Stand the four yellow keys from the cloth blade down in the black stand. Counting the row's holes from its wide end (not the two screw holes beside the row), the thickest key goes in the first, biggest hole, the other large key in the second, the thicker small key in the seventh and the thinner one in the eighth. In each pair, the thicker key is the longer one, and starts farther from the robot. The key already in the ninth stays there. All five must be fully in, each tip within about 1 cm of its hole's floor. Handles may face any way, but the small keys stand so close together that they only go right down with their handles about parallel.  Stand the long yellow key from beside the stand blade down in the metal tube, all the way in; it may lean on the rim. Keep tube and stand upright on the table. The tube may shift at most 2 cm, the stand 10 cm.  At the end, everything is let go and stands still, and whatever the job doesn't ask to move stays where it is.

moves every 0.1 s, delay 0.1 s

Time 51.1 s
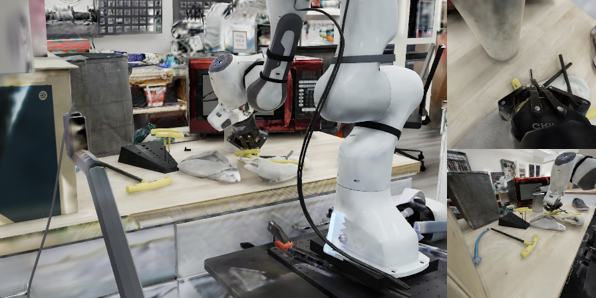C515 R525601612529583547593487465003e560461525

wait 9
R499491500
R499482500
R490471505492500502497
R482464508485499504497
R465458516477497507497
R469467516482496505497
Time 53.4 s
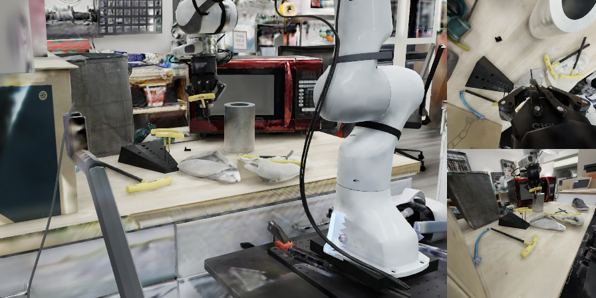C515 R486570610505598483596491475003e554466532

R439504476465495516497
R458510484473496513497
R472512491479497511497
R483508500487497509497
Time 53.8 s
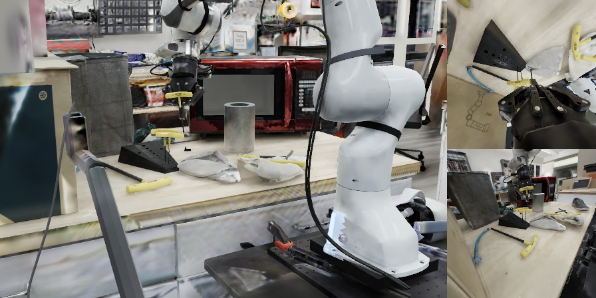C515 R470570600495589454598495480003e548475544

R489503504491498508497
R492499507494498507497
R494497506496499506497
R494498506496499505497
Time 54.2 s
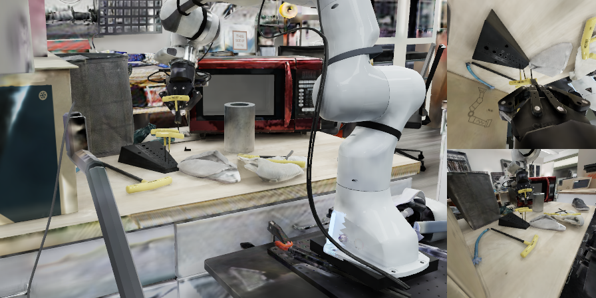C515 R468572599493585449598496481003e547479548

R495499505496499505497
R496500506497499504497
R497502505498499503497
R498502503
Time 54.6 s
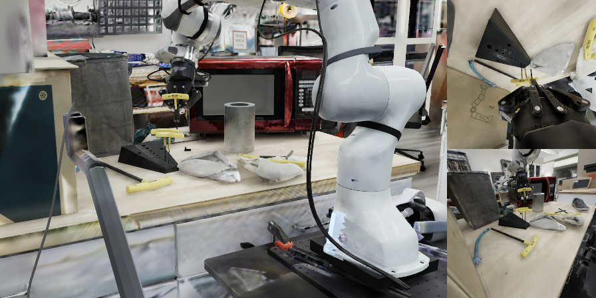C515 R467572600491584446598499481003e547480549

hold
hold
R500498498
R501498499
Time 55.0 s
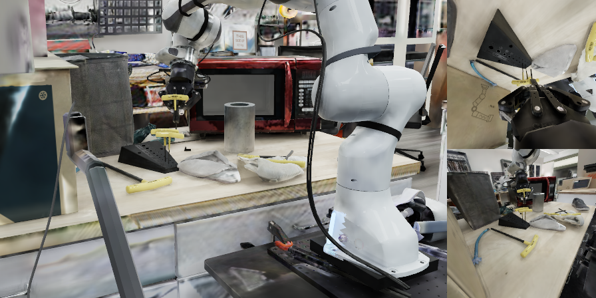C515 R466572601490583445598500482003e547481551

R502499499
R502500499
R502500499
R502500499
R502500499
R502500499
R502500499
R502500499
R502500499
R502500499
R502500499
R502500499
hold
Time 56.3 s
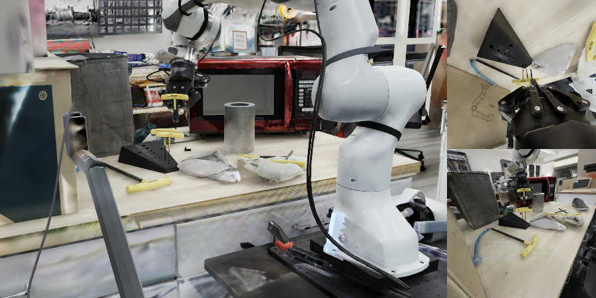C515 R466572601490583445598500482003e547481551

hold
hold
hold
hold
